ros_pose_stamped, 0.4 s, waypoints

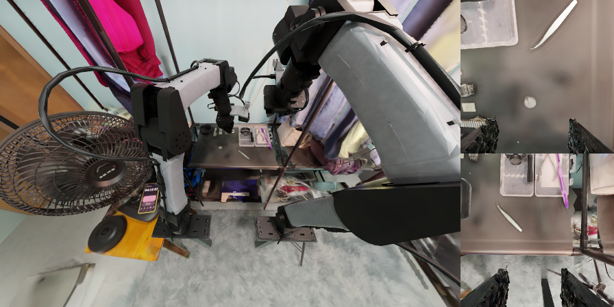R 274 -131 323, 48 0 -88, 0 -100 -1, 37. L 372 18 186, 12 -19 -97, -99 9 -14, 49. Camera -96 -4 564, 64 3 -77, 3 -100 -2
right_pose: {position: {x: 0.2744, y: -0.1314, z: 0.3231}, orientation: {x: -0.968, y: 0.002, z: -0.249, w: 0.002}}
right_gripper: {position: 0.0370}
left_pose: {position: {x: 0.3721, y: 0.0183, z: 0.1861}, orientation: {x: 0.664, y: -0.739, z: 0.111, w: 0.019}}
left_gripper: {position: 0.0488}

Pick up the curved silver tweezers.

right_gripper: {position: 0.0362}
left_pose: {position: {x: 0.3728, y: -0.0397, z: 0.1342}, orientation: {x: 0.378, y: -0.924, z: 0.030, w: 0.044}}
left_gripper: {position: 0.0319}
